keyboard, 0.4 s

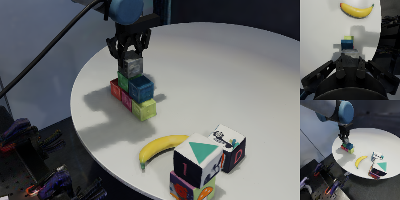R -59 551 890, -1 100 -1, -81 -1 -58, 45. Camera 719, 0 62 79, 100 0 0

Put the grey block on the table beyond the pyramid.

> x40
